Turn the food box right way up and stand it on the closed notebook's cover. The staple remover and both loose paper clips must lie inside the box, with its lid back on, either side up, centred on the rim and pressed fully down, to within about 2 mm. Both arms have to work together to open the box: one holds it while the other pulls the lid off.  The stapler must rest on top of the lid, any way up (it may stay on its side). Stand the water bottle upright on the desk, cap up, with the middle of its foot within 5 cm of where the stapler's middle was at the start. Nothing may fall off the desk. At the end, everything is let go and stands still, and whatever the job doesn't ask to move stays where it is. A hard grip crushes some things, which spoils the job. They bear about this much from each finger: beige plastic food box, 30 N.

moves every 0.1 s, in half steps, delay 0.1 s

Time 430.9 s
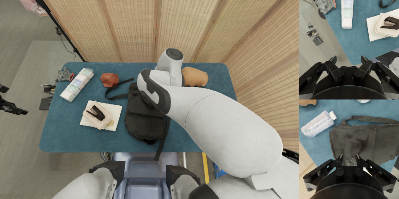C569 R510674332478598503477498403044e543557228 L338651293500600500590500457085e418548213

R611506526499604529500
R612508524497604529500
R615508524497606529500
R612514524496600527500
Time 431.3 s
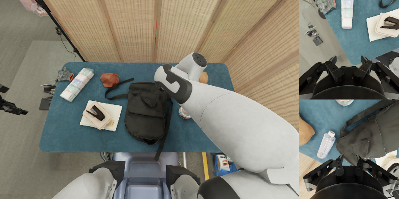C569 R526674339469594515432489427044e547556228 L338651293500600500590500457085e418548213

R610520523498596523500
R598542520497576518500
R588566517498560513500
R569578514498538506500
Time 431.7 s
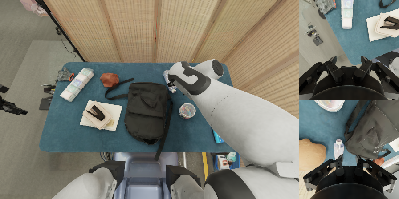C569 R541676343466590527410477462044e550557230 L338651293500600500590500457085e418548213

R554580511500522500500
R532558510501512498500
R519534511504506498500
R514518512506504499500
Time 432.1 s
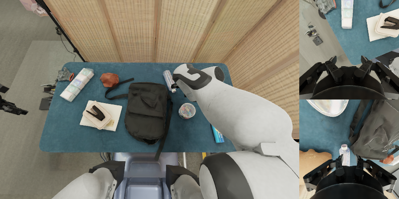C569 R547685344467590528407474473044e551560235 L338651293500600500590500457085e418548213

R513508509507504497500
R515508506507504497500
R517510504505504496500
R514510500
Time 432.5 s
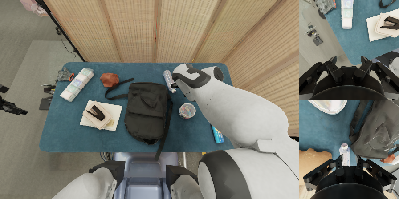C569 R547685345467589530407475474044e550560236 L338651293500600500590500457085e418548213

R511510498
R505506496
R501502496
R498500496
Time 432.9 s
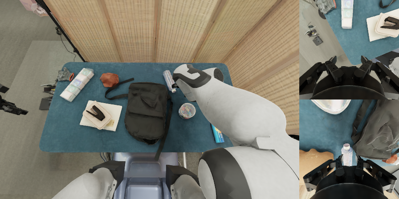C569 R549687345468590531406476474044e551561237 L338651293500600500590500457085e418548213

R498498496
R500498497
R501498496
R501498496
R500498497
R500496497
R500496497
R500496497
R498496499
R498496499
R498496499
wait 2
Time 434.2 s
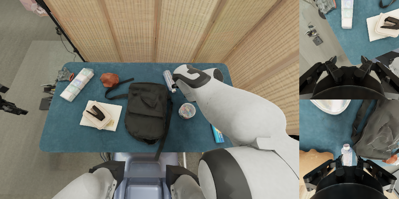C569 R549687345468590531406476474044e551561237 L338651293500600500590500457085e418548213

hold
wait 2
R498524499499498504500
R498548499497498508500
R498568499497498508500
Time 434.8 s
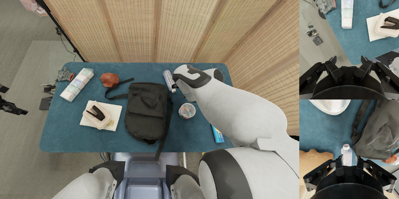C569 R548687344468589532407475474044e551561237 L338651293500600500590500457085e418548213

R500582503496496509500
R501580508497496508500
R501572516498498506500
R501560523
